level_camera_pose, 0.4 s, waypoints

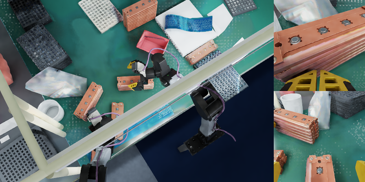R -36 1209 448, -95 32 -3, -3 1 100, 92. L -228 1279 268, -55 43 72, 80 1 60, 0. Camera 1349, 0 96 29, 100 0 0
R491802362405532497497501600092 L443820317445543572580501560000

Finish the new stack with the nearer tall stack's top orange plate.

R452802358418532452448493585093
